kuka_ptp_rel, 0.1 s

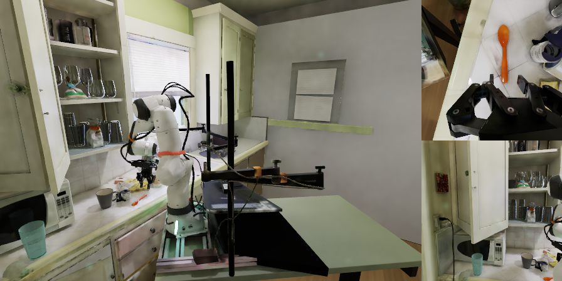R joints -25 11 -35 -140 30 137 29, 252 -367 70, 12 23 -97, 92 -40 1, 54. Camera -94 1001 715, -7 -97 -23, -100 8 0

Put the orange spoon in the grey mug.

PTP_REL {A1 -0.04, A2 0.15, A3 0.09, A4 0.01, A5 0.16, A6 0.08, A7 -0.12}
GRIP(55.0)
